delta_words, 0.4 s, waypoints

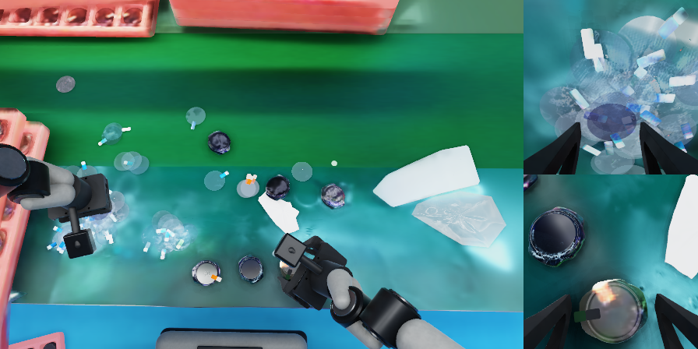R 43 777 86, -52 79 32, 53 1 85, 67. L -345 768 196, 0 100 0, -97 0 -23, 47. Camera 794, -2 95 32, 100 2 0

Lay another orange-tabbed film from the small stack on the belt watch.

R up 7 open 2 L right 14 up 11 away 2 tipaway 0 close 1
